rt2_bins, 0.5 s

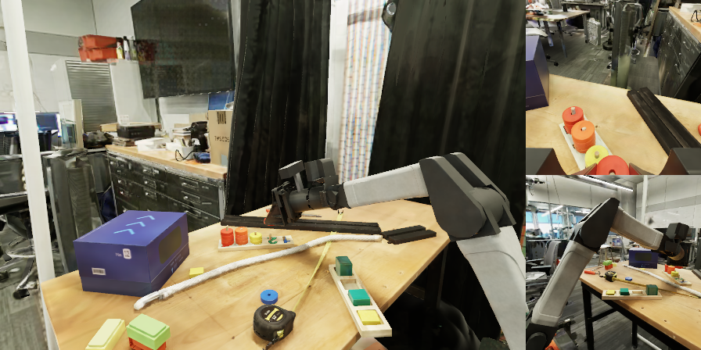R 614 -52 79, 92 25 -29, 27 -96 4, 32. Camera 67 476 393, 72 -66 -23, -68 -73 -2

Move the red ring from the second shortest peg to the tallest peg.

0 128 128 128 128 128 128 187
